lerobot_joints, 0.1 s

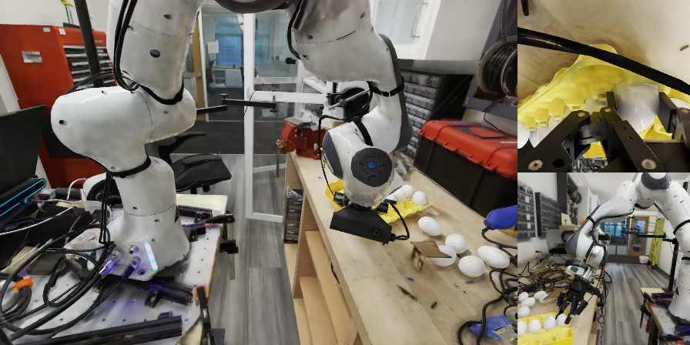R joints -39 33 45 -132 81 161 -144, 543 136 44, 31 63 -71, -90 44 0, 43. Camera 220 -484 467, 3 90 -44, 100 -3 2
{"j1.pos": -39.0, "j2.pos": 33.1, "j3.pos": 45.2, "j4.pos": -131.6, "j5.pos": 80.6, "j6.pos": 161.5, "j7.pos": -144.0, "grip.pos": 50}

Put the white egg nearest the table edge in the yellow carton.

{"j1.pos": -39.0, "j2.pos": 33.2, "j3.pos": 45.3, "j4.pos": -131.7, "j5.pos": 80.7, "j6.pos": 161.8, "j7.pos": -143.4, "grip.pos": 62}
